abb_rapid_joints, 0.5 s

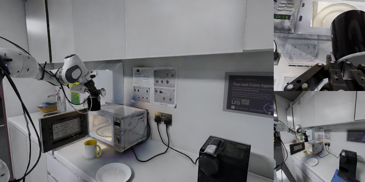R joints 2 -13 6 -115 -5 137 12, 623 90 372, 58 0 -82, 1 100 0, 10. Camera -102 -756 579, 81 57 -14, 58 -82 0
MoveAbsJ [2.4,-12.7,6.4,-115.0,-5.3,137.2,12.2], vmax, fine, tool0;
g_MoveTo 9.7;

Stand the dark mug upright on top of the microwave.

MoveAbsJ [0.2,2.5,6.8,-95.9,-13.2,132.0,23.2], vmax, fine, tool0;
g_MoveTo 0.0;
